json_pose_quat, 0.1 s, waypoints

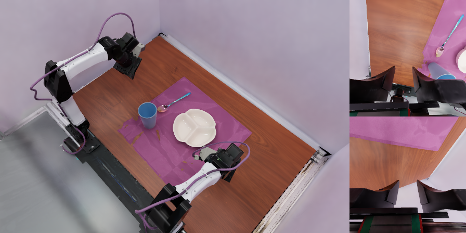R 355 -322 106, 47 11 -87, 85 23 48, 52. L 336 320 183, 39 17 -91, 22 -97 -8, 48. Camera -99 -430 1192, 36 36 -86, 71 -71 0
{"right": {"position": [0.355, -0.322, 0.106], "rotation": [0.159, 0.591, 0.767, 0.193], "gripper": 0.052}, "left": {"position": [0.336, 0.320, 0.183], "rotation": [0.064, -0.971, -0.101, -0.207], "gripper": 0.048}}

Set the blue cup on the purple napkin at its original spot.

{"right": {"position": [0.355, -0.323, 0.107], "rotation": [0.159, 0.589, 0.769, 0.191]}, "left": {"position": [0.336, 0.323, 0.186], "rotation": [0.066, -0.971, -0.097, -0.208], "gripper": 0.049}}
